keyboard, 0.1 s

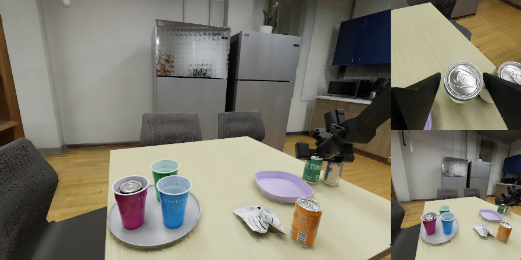R 484 293 701, 13 64 76, 99 -1 -16, 67. Camera 393, 1 26 96, 100 -3 0

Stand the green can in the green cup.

> x1
